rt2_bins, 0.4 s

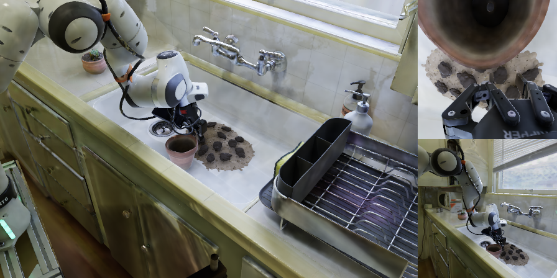R 656 84 53, 24 -7 -97, -21 97 -12, 41. Camera 91 -843 918, 43 64 -63, 83 -56 0

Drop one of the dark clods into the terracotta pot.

0 131 127 118 128 128 128 133
